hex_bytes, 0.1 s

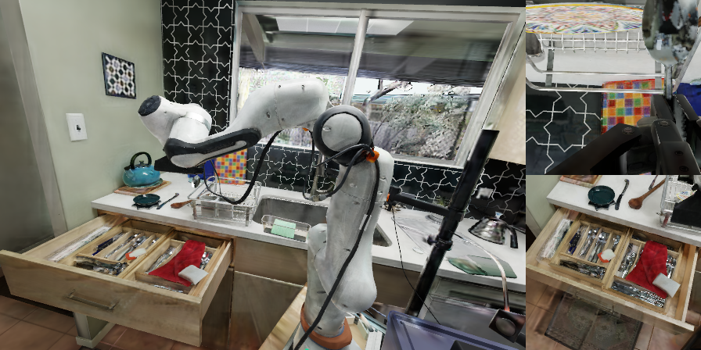R -250 231 782, 12 67 73, -99 5 12, 9. Camera 529, 3 29 96, 99 -10 0

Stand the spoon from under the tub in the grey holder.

7E67F78AB8097217BEFFF
